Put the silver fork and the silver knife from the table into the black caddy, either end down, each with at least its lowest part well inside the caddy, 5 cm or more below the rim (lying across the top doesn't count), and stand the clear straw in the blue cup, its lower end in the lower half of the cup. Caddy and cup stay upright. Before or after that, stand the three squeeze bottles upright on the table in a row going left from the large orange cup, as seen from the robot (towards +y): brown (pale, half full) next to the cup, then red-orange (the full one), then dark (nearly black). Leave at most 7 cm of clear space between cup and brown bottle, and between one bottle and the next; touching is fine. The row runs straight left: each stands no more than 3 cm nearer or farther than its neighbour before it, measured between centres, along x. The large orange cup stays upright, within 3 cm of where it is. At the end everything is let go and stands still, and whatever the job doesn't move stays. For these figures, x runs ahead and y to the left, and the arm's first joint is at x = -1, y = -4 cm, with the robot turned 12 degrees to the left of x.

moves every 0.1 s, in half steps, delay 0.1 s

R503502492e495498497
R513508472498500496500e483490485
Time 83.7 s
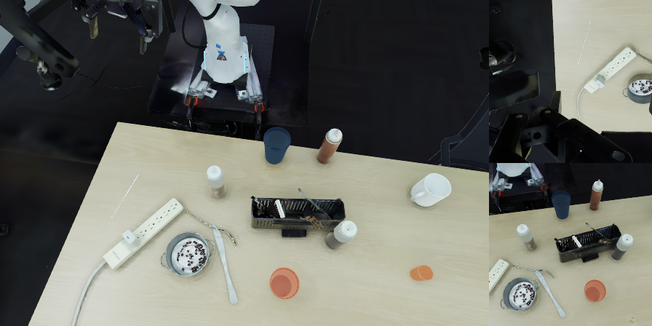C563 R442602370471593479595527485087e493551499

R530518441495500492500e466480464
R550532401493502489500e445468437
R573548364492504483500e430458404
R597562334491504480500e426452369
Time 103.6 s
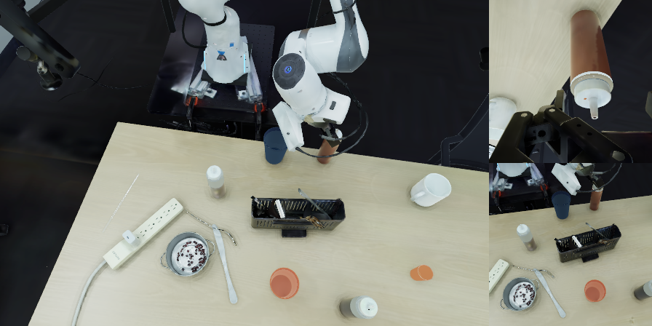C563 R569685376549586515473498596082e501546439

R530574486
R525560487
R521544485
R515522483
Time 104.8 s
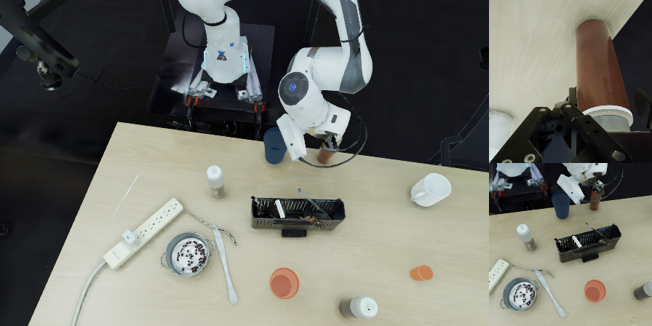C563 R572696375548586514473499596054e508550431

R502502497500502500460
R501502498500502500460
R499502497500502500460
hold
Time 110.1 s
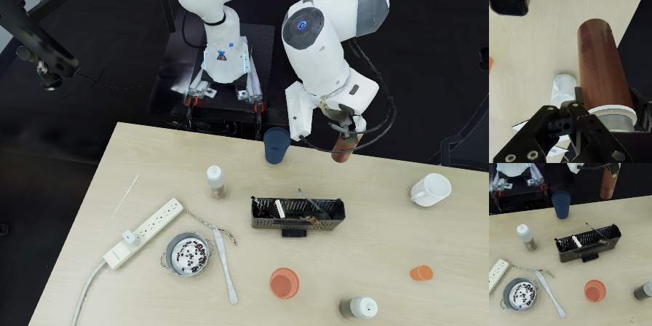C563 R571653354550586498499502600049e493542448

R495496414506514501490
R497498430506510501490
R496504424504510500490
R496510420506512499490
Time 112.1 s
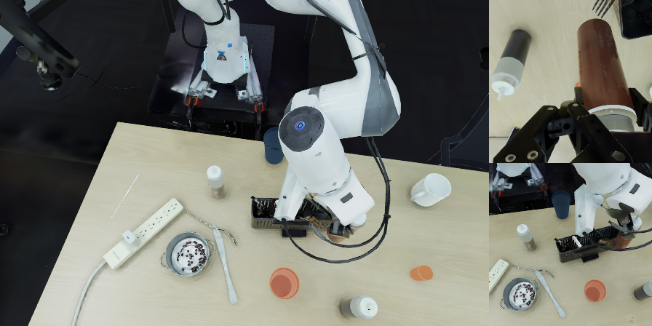C563 R565665301546587484532501595049e507560414

R500540406500516496490
R501532423500514496490
R500536420500516496490
R504540418500516496490
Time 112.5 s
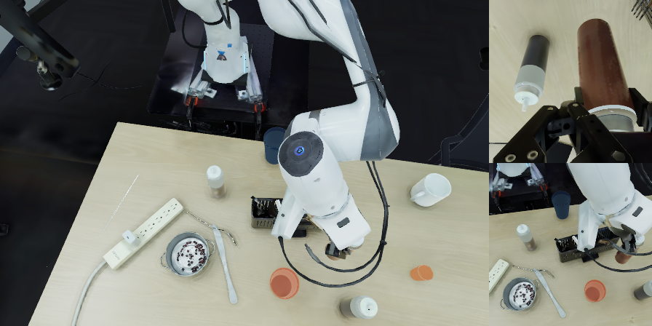C563 R564670291544588481538501593049e509566407

R502544409500518496490
R504534425500514496490
R504540422500514496490
R503546419499516494490
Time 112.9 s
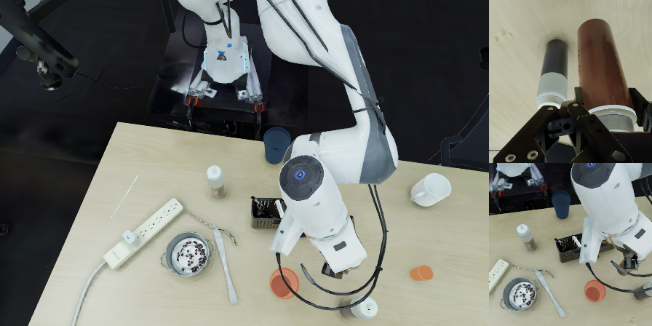C563 R563676281543588478544501590049e511574401

R501550411499518494490
R499560407499520494490
R500568406500520496490
R501554423500516496490
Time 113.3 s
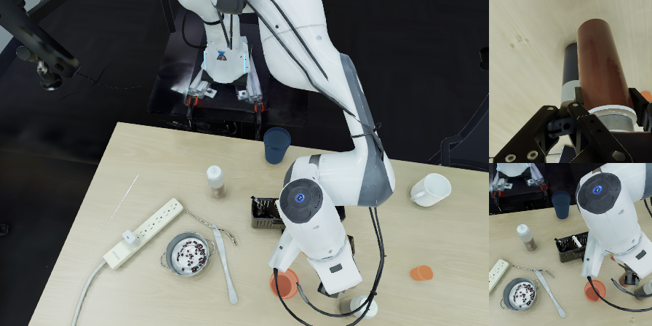C563 R562684271541588475551500586049e513584395

R503552438499512494490
R506548452499510494490
R505538465499508494490
R504528474498506496490
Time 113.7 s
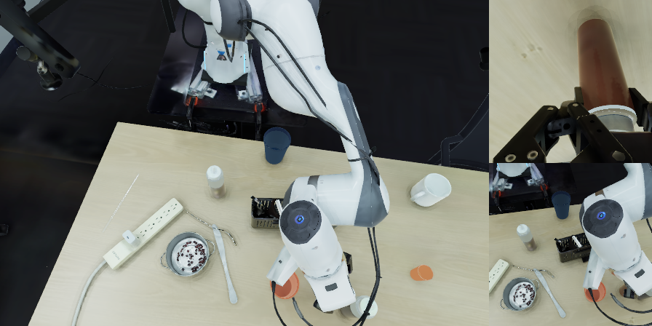C563 R562692264540588473556500583049e514594390

R504518482499504494490
R504512486
R503506483
R501504484
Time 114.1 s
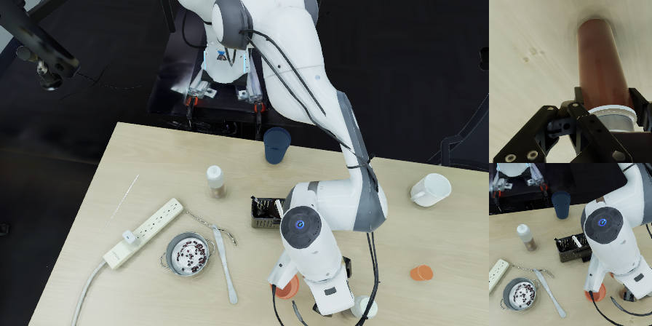C563 R562695263539588472556501583049e514598389

R500504488
R501504494
R502504497
R502504497
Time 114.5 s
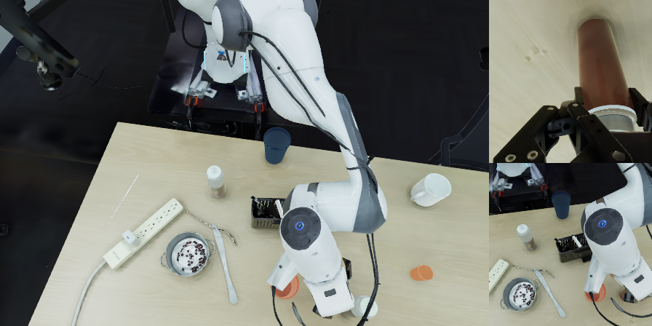C563 R562695262539587472556501583049e514599388

R502504497500502496523
R502504497500502496523
R502504497500502496523
R504506498502502497517
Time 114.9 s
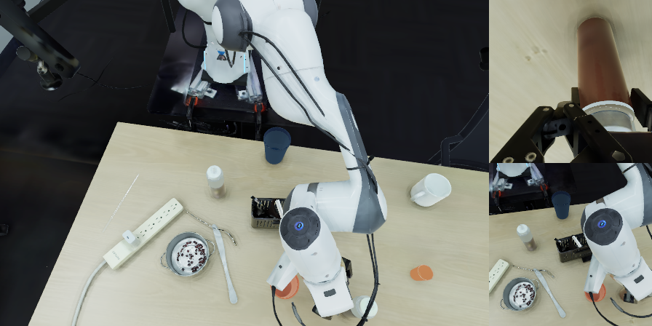C563 R562695262540587471557501582059e514599388

R503506499501500498508
R502506501
R503504502
hold
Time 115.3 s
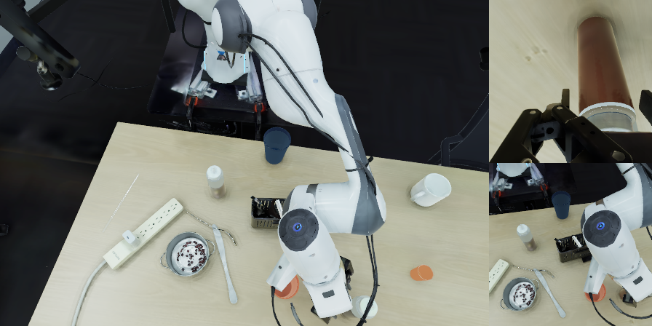C563 R562696261541587471557500582072e514600388

hold
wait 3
R491468506
R484434511
R476390520
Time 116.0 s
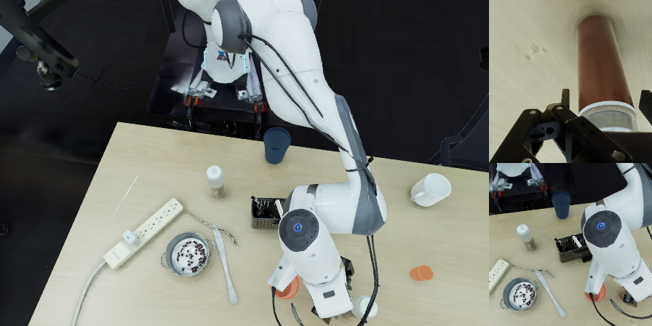C563 R562695261541586471557500582072e514599388

R468354529
R448342550506500501460
R430342567507500504460
R439394568508500505460
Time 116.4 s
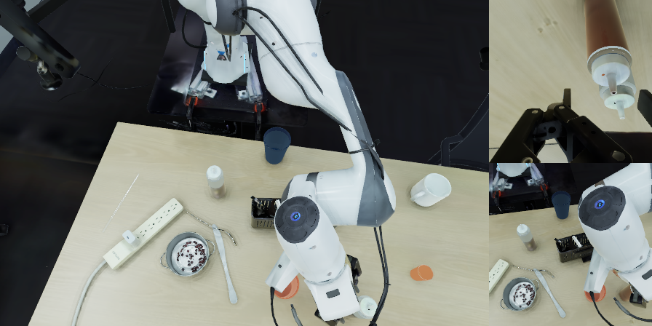C563 R560676259543585469557501582064e512590391

R453444565508500505467
R469486554507498507476
R478510543506498509486
R483512534505498508500
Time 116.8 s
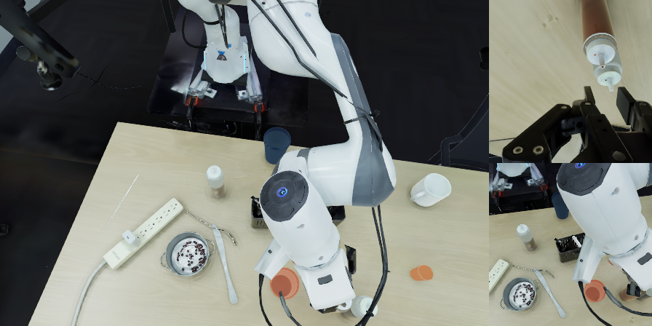C563 R555664263543585469558499581027e509579396

R485506531505498508500
R487500525503498507500
R488496519
R490498513
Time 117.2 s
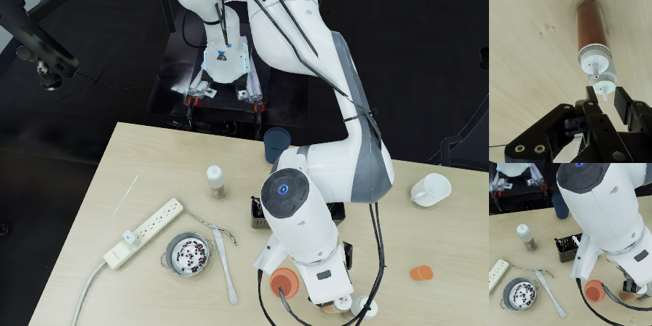C563 R554665266542586471557500582025e509578397

R494502506
R497504501
R499504497
R503504495
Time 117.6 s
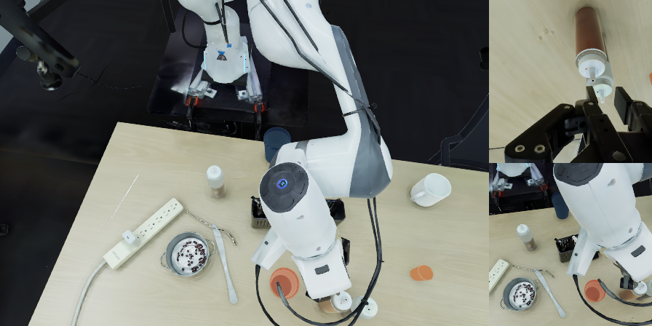C563 R553665268541587472557500582025e509576398

R503502495
R503502495
R501502494
R501502494
R501502494
R501502494
R492506495e496504495
R459518498e484500495
R411538503e467494493
R355562518502498501500e445486494
R308580536e424476497
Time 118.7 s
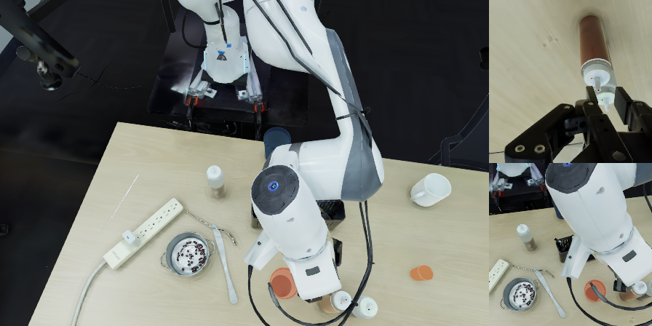C563 R546668268539588472558500582025e507576398

R280588561500496496500e410466505
R271588590498496492500e398454516
R273584622496496491500e394446530
R286578649494494491500e394438542
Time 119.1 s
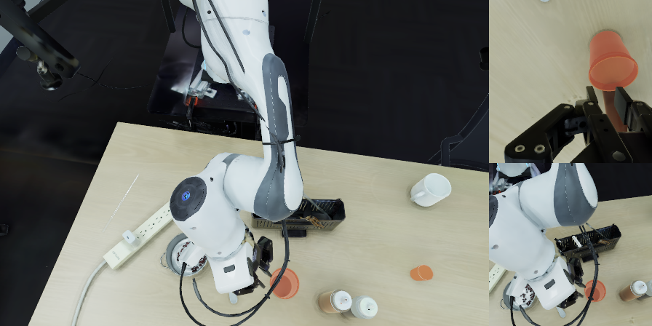C563 R511684274538589476557498582025e495575396

R306572671493494493500e398436554
R332562683492496495500e407436562
R361552684490496496500e419438565
R390540676489496498500e433442566
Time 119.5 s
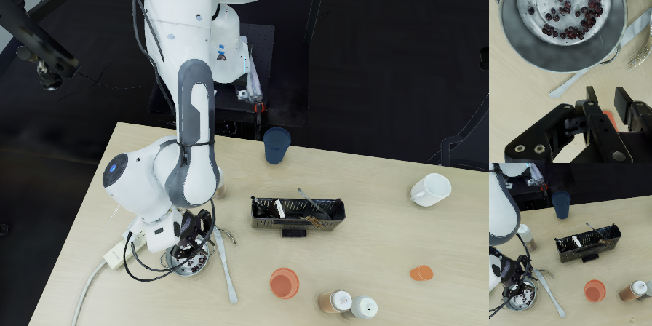C563 R477699297541588477555496583025e480570400

R420528658489496498500e446448563
R447516630491498499500e461456556
R474502590490498501500e476464546
R494492551492500502500e490472534
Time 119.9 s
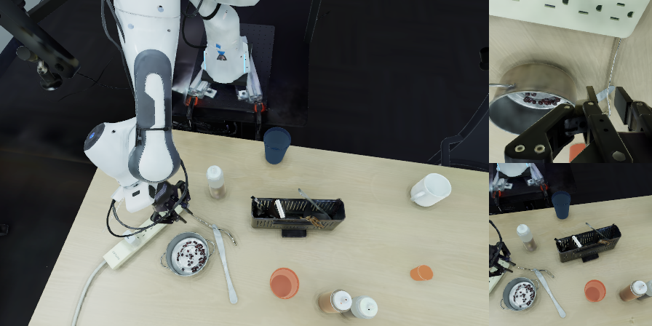C563 R462707319543587477554496584025e471565405

R507484523492500502500
R511484509492500502500
R510484504492502502500
R506486506492502502500
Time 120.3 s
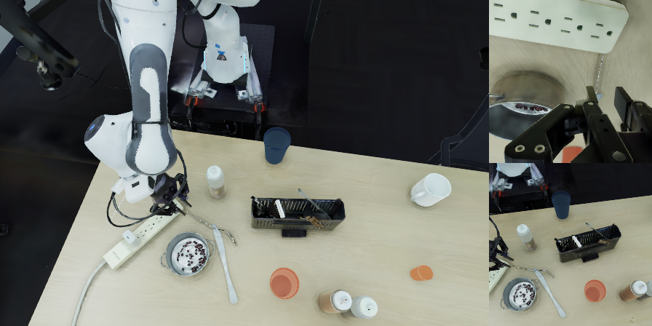C563 R461707323543587477553497585025e469564407

R504488505493502500500
R503488507494502501500
R500490504
R501494503
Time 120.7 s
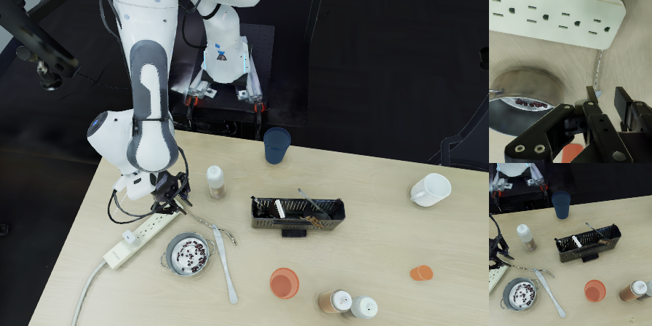C563 R462706323542587474554499584025e470562409

hold
hold
R499504497
R499504497
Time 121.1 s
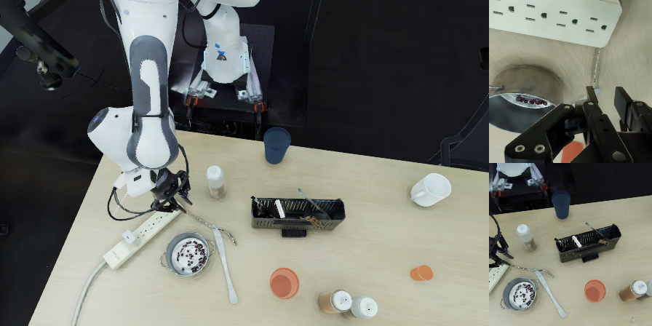C563 R462705324542587473554500584025e470562409

R499504497
R499504497
R499504497
R499504497
R499504497
R512526489500498500500
R523548482
R536572473500496500500
R541588464
R538588462
R526572467
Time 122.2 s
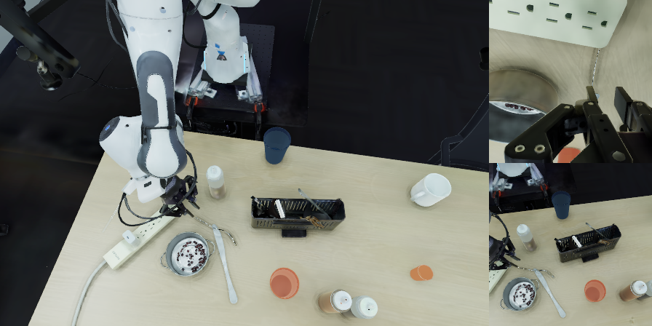C563 R467712322542587474553500585025e469566405

R515554472
R505534477
R500522481
R498516485
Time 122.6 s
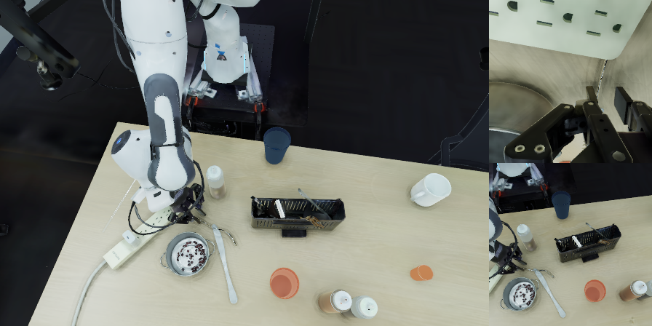C563 R470720320543587474553499585025e469571400

R499512487
R499510490
R499510490
R499508490500498500474
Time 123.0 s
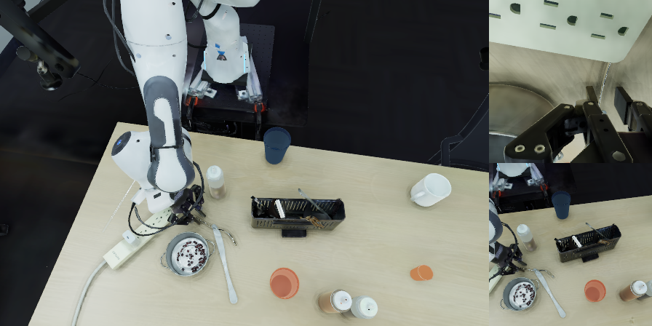C563 R470721320543587474553499585025e469572399

R499508490500498500474
R500506493500498500477
R501506498500498500487
R501506503
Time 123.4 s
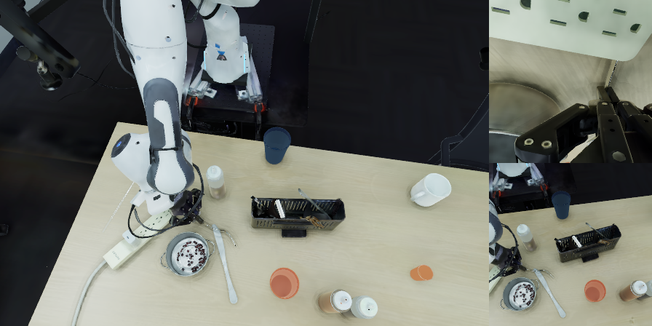C563 R470721318543587474553500585003e469573399

R500506504
R500506504
R500506504
R500506504
R500506504
R500506504
R500506504
R500494504
R500482504
R500460504
R500436504
R499400506
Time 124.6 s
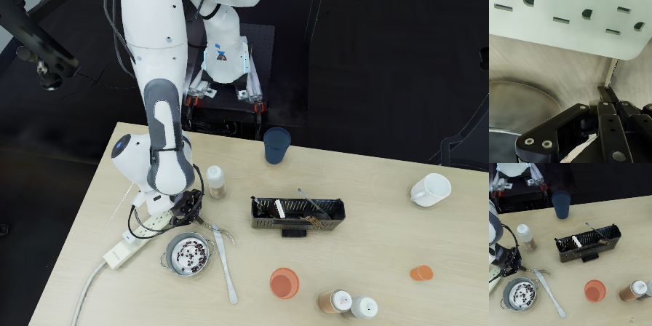C563 R470721318542587474552501585002e469572399

R500366507
R503340511
R504326519
R507362526
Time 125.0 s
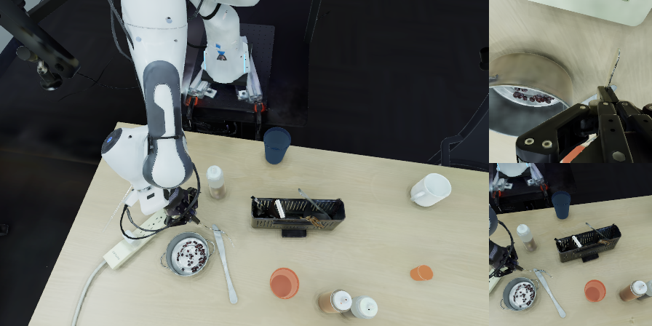C563 R469709315542587473551502586002e471567404

R509404531
R509444534
R508470533506502499498
R504476524
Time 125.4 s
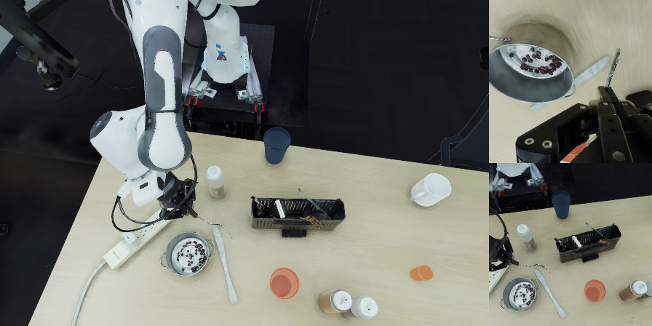C563 R469697316543586473551501586002e473560411

R503478511
R501480503
R499486497
R499494497
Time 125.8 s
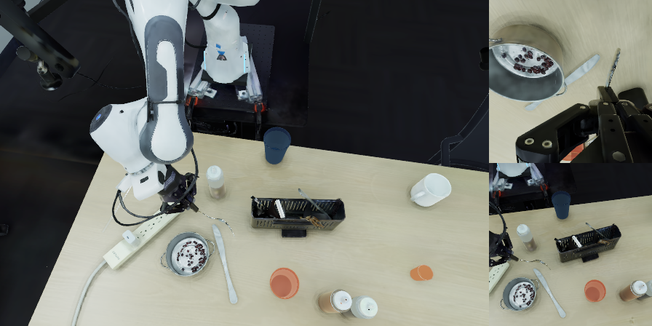C563 R470694319543587474552500585002e474557414

R498502496
R498506496
R498506496
R498506496
R499506494
R499506494
R499506494
R499506494
R499506494
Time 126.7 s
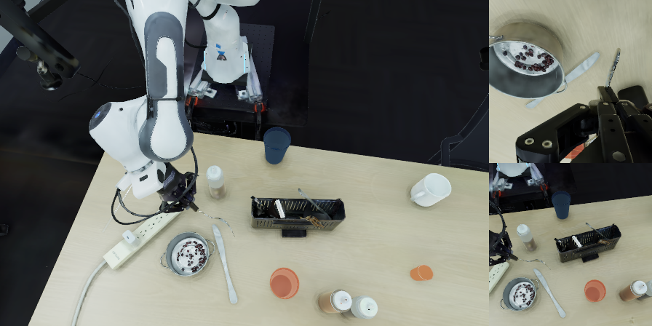C563 R470694319543587474552500585002e474557414

R499504494
R499502494
R499500494
R499500494
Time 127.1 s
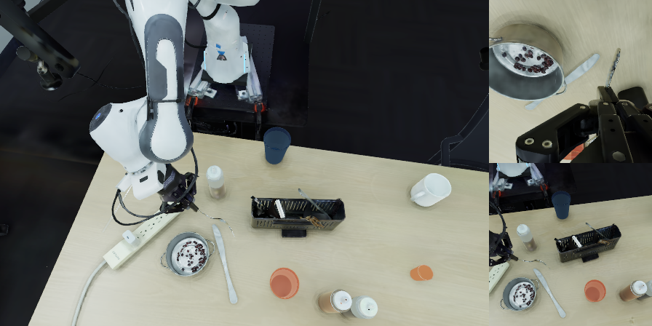C563 R470694319543587474552500585002e474557414

hold
hold
hold
hold
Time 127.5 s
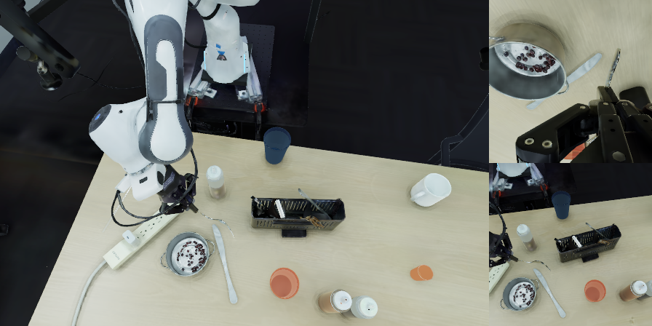C563 R470694318543587474552500585002e474558413

hold
R510488504508508498498
R518476504517516496498
R535462505528528494498
R547450508534534491498
R556442512537538490498
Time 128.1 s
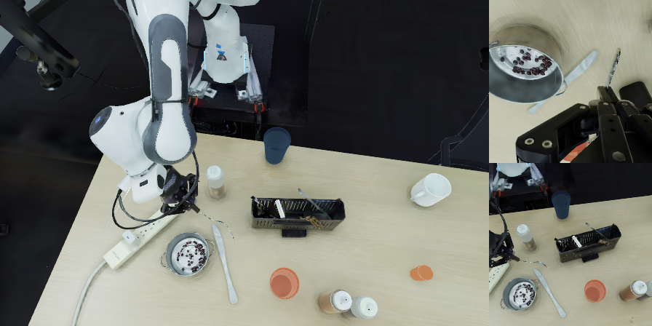C563 R472693318543588478558492581002e475557414

R557438514540542489498
R558438517540542489498
R555440518540544489498
R555442518541544490498
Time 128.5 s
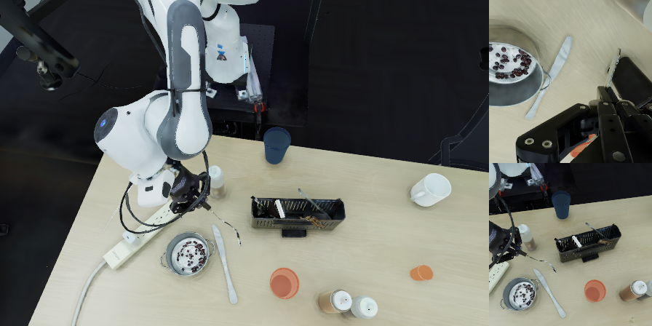C563 R481686318544589486571475565002e478555416

R555442518541544490498
R556444516542542489498
R556444516541542490498
R556446516541542490498
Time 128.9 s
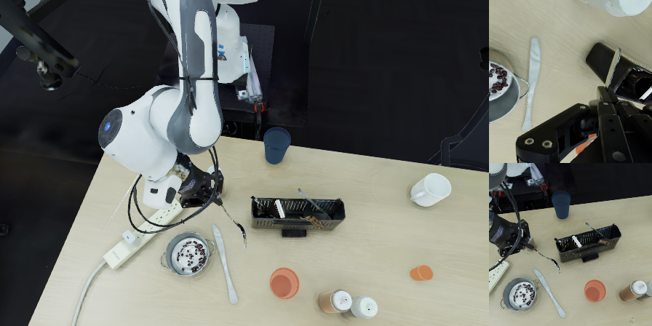C563 R489680320547588495581459543002e481554418

R556446516541544490498
R558446517541544490498
R558446517543542492498
R559446515543542492498
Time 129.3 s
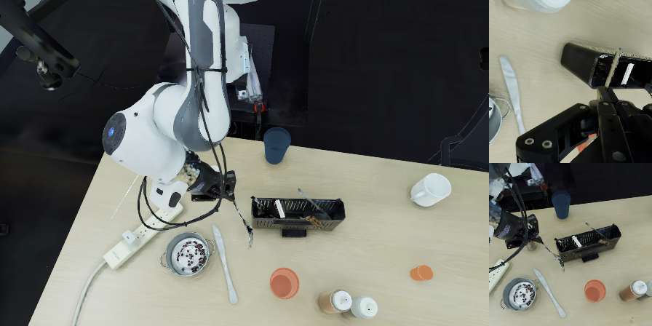C563 R497674321552585502584448517002e482553419

R559446515543542492498
R560448514543542492498
R561448515541544490498
R564448514542544489498
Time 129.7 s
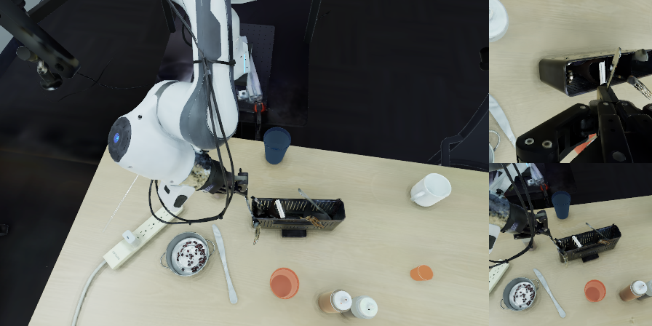C563 R505668322557582509582444489002e483553419

R568446512541546488498
R571444511542546486498
R572444510540546485498
R574446511542546486498
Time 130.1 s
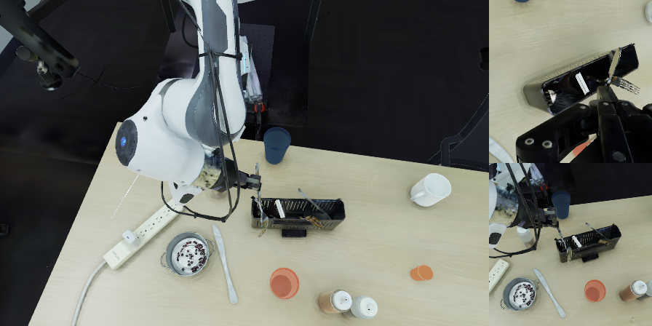C563 R514663323562577513575446462002e484553419

R574446511542546486498
R575448512542546486498
R577448513542546486498
R579450514542544486498
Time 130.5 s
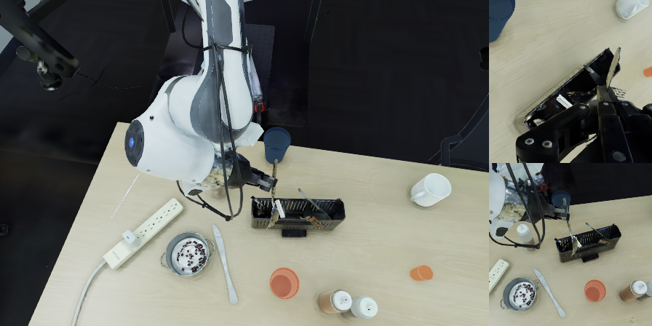C563 R523657324569571514562452437002e486552420

R579454517542544486498
R559464518531534489498
R554470520528532489498
R551474520528530489498
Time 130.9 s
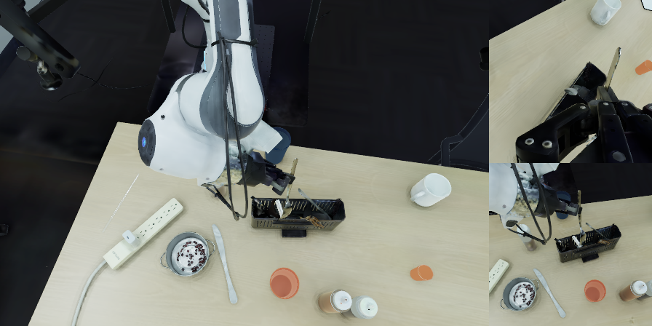C563 R532653324574566513547462420002e487552421

R549476519528530489498
R543480518521524492498
R536488518519522493498
R531494515516522493498
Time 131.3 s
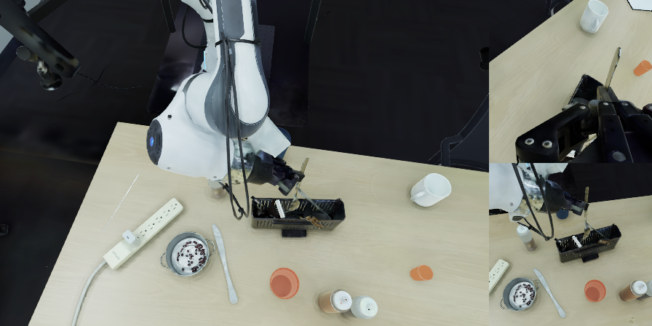C563 R537652325578562512538470412002e487551421

R528500513516522493498
R524502510515522495498
R524504510515522495498
R525506509517522496498
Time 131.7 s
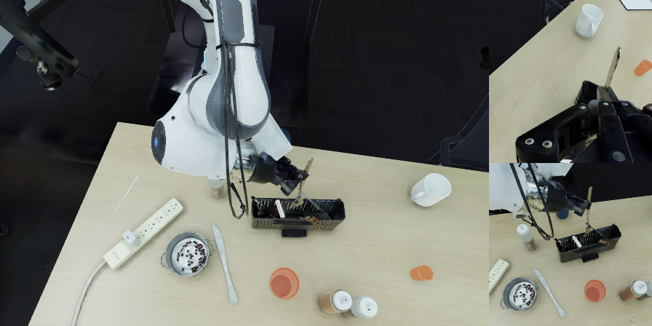C563 R539653326580559511531475408002e488551421

R522502507512518496498
R517500506508514498498
R514498504506512499498
R514496504506510499498
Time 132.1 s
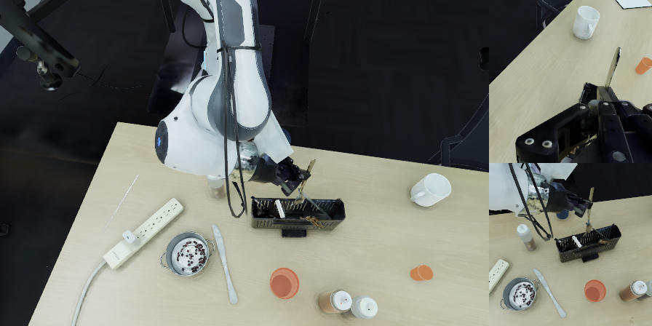C563 R540654326581558510527479406002e488551422

R514496504504510498498
R514494504504510498498
R511496505503508499498
R506494506
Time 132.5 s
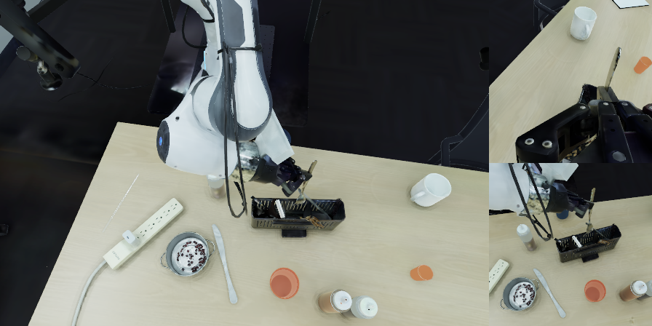C563 R542654326582557509524480405002e488551422

R504492505
R500492504
R499496502
hold
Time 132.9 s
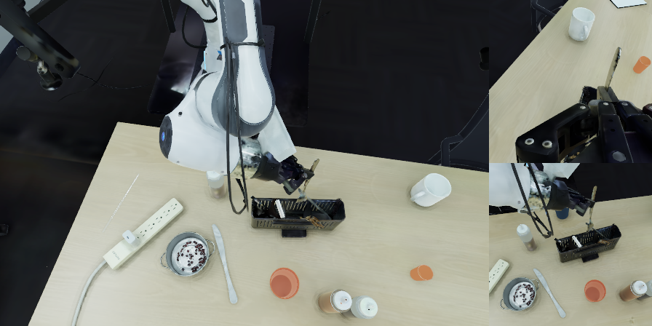C563 R542653327582557507522481404002e488551423

hold
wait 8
R499524497
R499546497
R498568496
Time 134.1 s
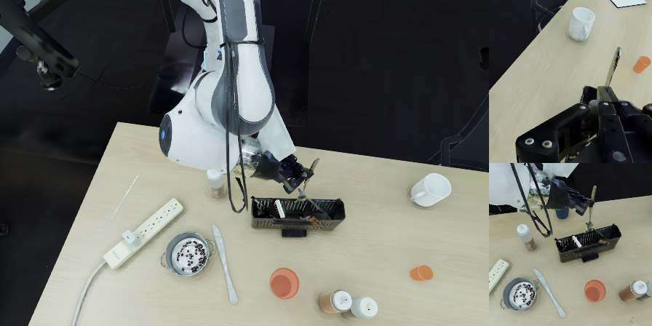C563 R542654327582557507522481404002e488551423

R498580496
R494584494
R494582491
R492578490
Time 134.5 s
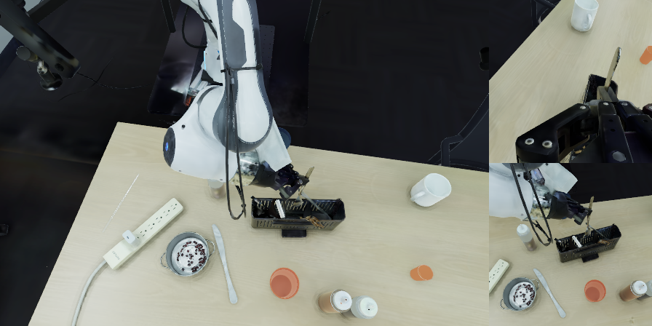C563 R541665327581558507522482404002e489554418

R491574485
R493552484
R493546481
R494540482
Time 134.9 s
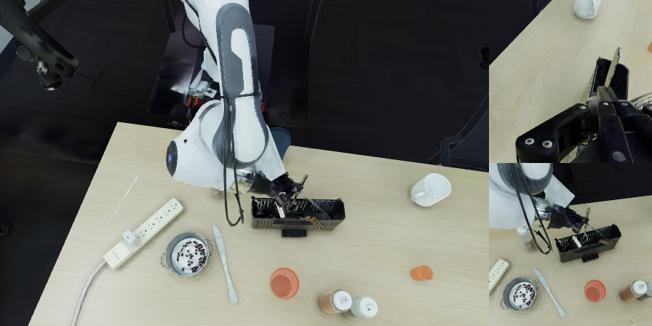C563 R540675327581558507522482404002e489557412

R496538483
R497530486
R497528486
R497524486
